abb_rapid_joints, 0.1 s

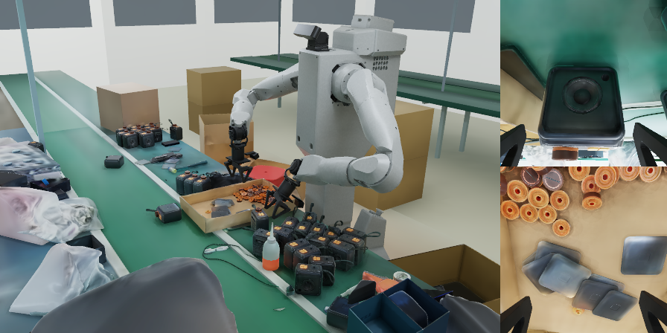R joints -50 -53 78 120 36 39 82, 398 -132 146, 0 0 -100, -27 96 0, 89. L joints 36 60 -89 -130 -91 -4 67, 351 141 91, 57 -5 -82, 8 100 -1, 90. Camera 1008 1701 902, -32 -88 -34, -94 34 0
T_ROB_R: MoveAbsJ [-49.8,-53.0,78.4,120.1,36.4,38.6,81.9], vmax, fine, tool0;
T_ROB_R: g_MoveTo 89.1;
T_ROB_L: MoveAbsJ [35.5,60.0,-89.2,-130.1,-90.6,-4.0,66.8], vmax, fine, tool0;
T_ROB_L: g_MoveTo 89.6;

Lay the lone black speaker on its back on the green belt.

T_ROB_R: g_MoveTo 89.7;
T_ROB_L: MoveAbsJ [35.4,59.2,-89.3,-127.8,-90.6,-4.2,65.4], vmax, fine, tool0;
T_ROB_L: g_MoveTo 90.0;
